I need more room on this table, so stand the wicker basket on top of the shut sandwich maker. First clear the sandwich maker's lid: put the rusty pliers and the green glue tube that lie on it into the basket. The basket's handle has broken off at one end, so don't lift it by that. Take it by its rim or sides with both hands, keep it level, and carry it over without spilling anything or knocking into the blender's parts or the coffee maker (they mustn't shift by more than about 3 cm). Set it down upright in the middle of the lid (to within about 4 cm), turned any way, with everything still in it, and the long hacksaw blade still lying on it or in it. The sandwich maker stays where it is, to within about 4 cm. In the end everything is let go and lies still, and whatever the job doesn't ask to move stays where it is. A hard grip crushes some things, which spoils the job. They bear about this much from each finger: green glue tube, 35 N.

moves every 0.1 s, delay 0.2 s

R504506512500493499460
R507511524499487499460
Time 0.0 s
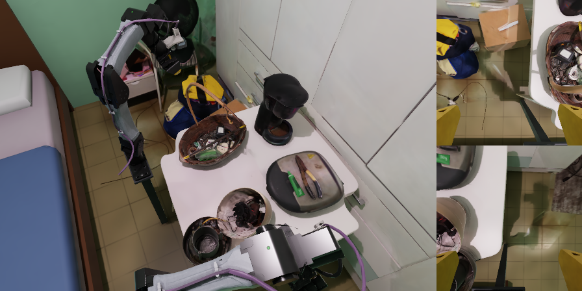C553 R553666289540589521547499412093 L460667477541589519547497412093

R511517535499481498470
R514519540499478497488
R515518541500477497494
R515516543501477496500
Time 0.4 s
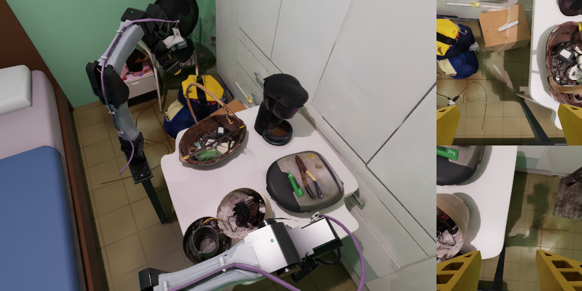C553 R555670295537590523557498418046 L460667477541589519547497412093

R515515544502476496500
R514516544503476496500
R514516544503476496500
R513517545503475496500
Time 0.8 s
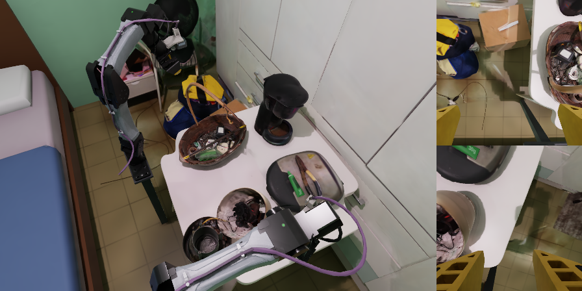C553 R559676307533590530573496432042 L460667477541589519547497412093

R512517546503475496500
R512516546503475496500
R512515546504475496500
R512512547504475495500
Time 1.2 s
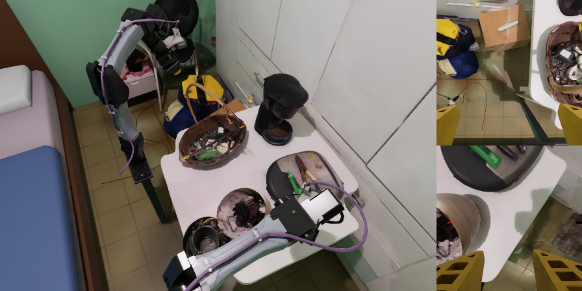C553 R563682317528589535585494448042 L460667477541589519547497412093

R513508548505475494500
R514504549506475494500
R513505548507475495500
R512507547506475496500
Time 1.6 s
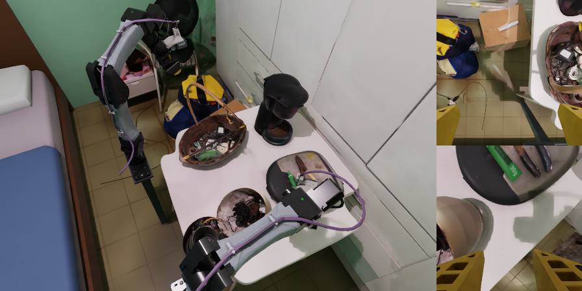C553 R566690331519589540595493470042 L460667477541589519547497412093

R510509547506474496500
R509509548506474496500
R508509547506474497500
R507509546506474497500
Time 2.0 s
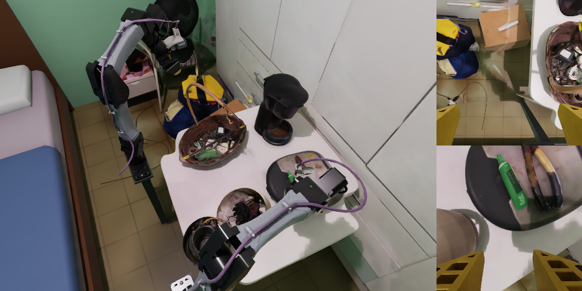C553 R571695344512588546599491492042 L460667477541589519547497412093

R501506532505480499500
R496508527503481501500
R494508524502483503500
R496508526502483503500
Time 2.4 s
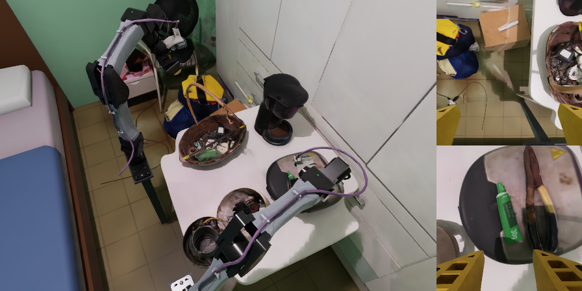C553 R577699356506586551598486512042 L460667477541589519547497412093

R490510518501486504500
R487512513500489506500
R486511510500491506500
R489510511501492505500
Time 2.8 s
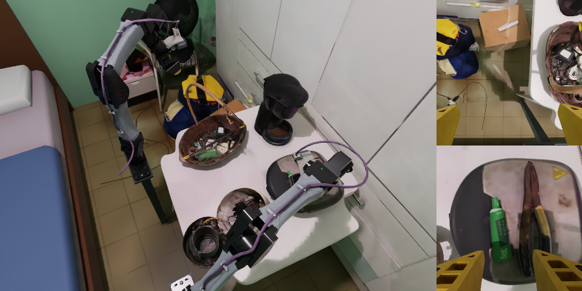C553 R579701363502585553596483524042 L460667477541589519547497412093

R489511510501493505500
R489510510501493505500
R490509511501494505500
R490509511501494505500
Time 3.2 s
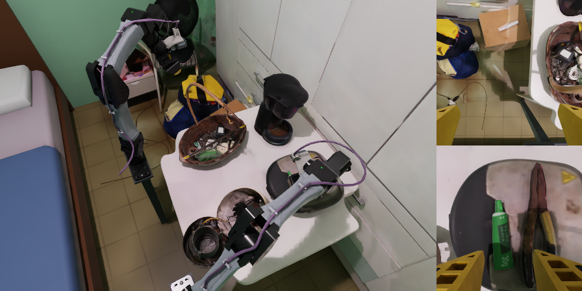C553 R579703365500585552595483528042 L460667477541589519547497412093

R489509510501494505500
R489507507500495505500
R489505505500495505500
R489503504501496505500
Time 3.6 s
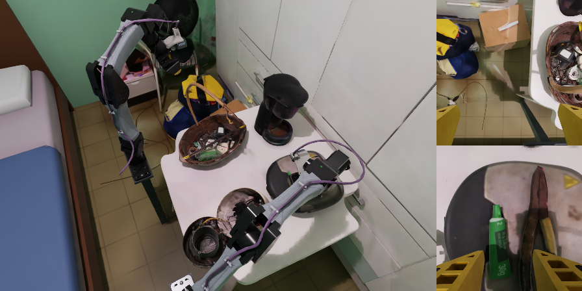C553 R579705367499585553594483530042 L460667477541589519547497412093

R489504503501496506500
R488504503500497506500
R488504503500497506500
R490504502500497505500
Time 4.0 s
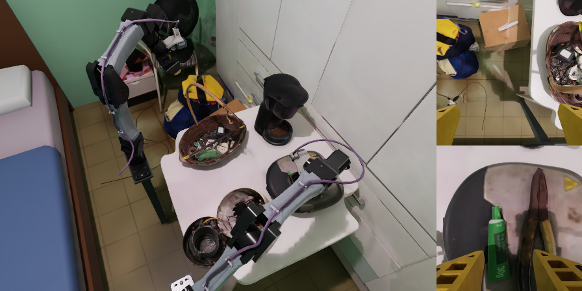C553 R579705368498585553593482531042 L460667477541589519547497412093

R492503502500498503500
R496501501
hold
hold
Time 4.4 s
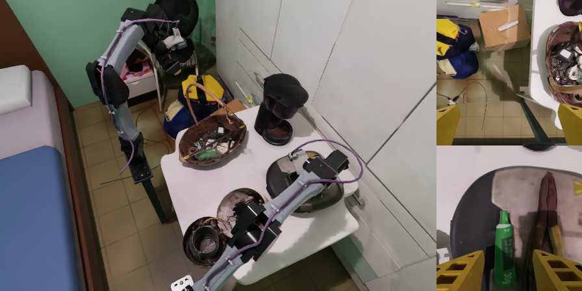C553 R577706369494584553593486534042 L460667477541589519547497412093

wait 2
R499511503
R497519506
R496522507
R500516510
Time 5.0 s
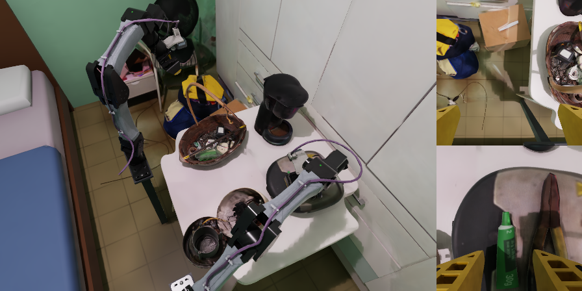C553 R576708369492585552593488534042 L460667477541589519547497412093

R506509511503501496500
R507506508503502496500
R507508506502502497500
R505510506502502498500
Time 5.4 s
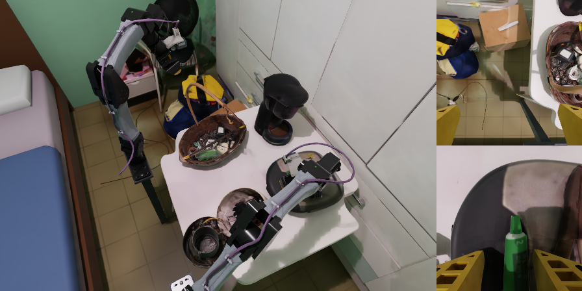C553 R573714370489585551593490536042 L460667477541589519547497412093

R505510506502502498500
R504510506501502498500
R504509505501502498500
R505509505501503499500
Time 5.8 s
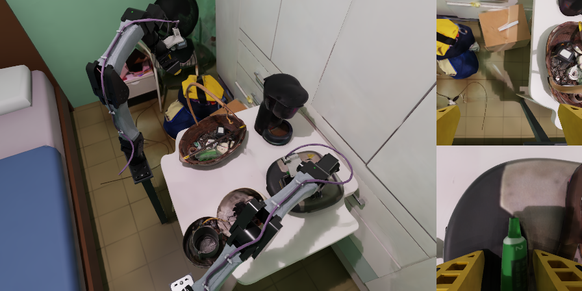C553 R574716371490585552592488537042 L460667477541589519547497412093

R505511503501503499500
R505513502
R505513501500503499495
R505513499499503499495
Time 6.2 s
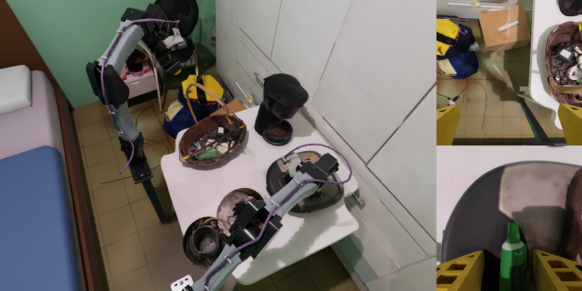C553 R574717373490584553592487536042 L460667477541589519547497412093

R506513498498503498493
R506513498497503498493
R507513497497503498493
R506513496497503498493
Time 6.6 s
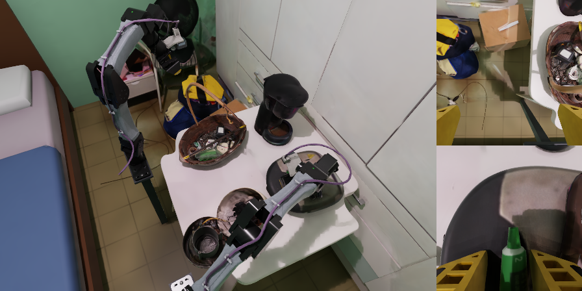C553 R573717373489583555592488537036 L460667477541589519547497412093

R506513496497503498493
R505512496497503498493
R506512496496503498493
R505512495496502498493
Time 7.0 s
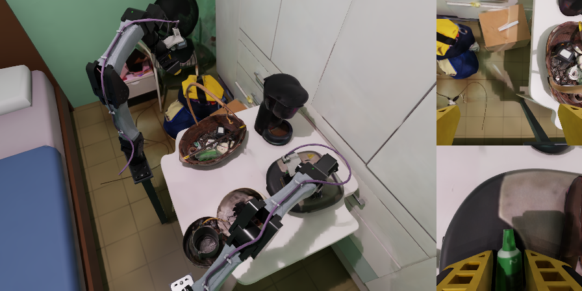C553 R573716374489582556592487536025 L460667477541589519547497412093

R506512495495502498493
R506512495495502498493
R506512495495502498495
R506512495495502498495
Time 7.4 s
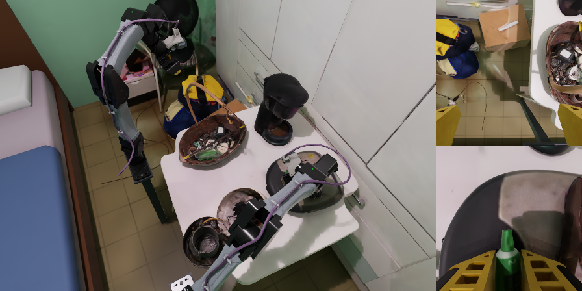C553 R573716374489582557592487536019 L460667477541589519547497412093

R506512495495502498506
R506512495495502498500
R506512495495502498500
R506512495495502498500
R506512495495502498500
R506512495495502498500
R506512495495502498500
R506512495495502498500
R502500493496503498500
R497488490496503498500
R484472490497503498500
R471455489498504499500
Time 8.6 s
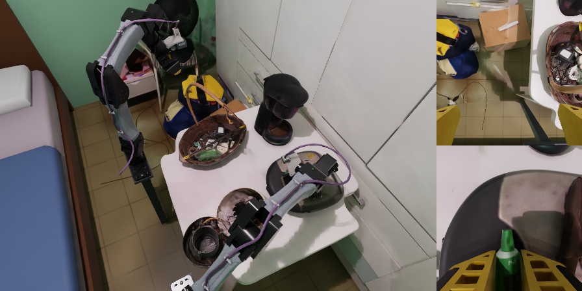C553 R573716374490582557592487536018 L460667477541589519547497412093

R463446491501504499500
R460437497505503498500
R461438500507504497500
R464445501507504497500
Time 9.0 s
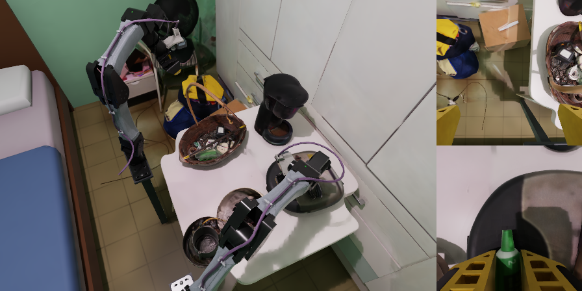C553 R565712372490585553593489535018 L460667477541589519547497412093

R465453503507505498500
R467455506508505497500
R467456508510505497500
R466455510511506496500
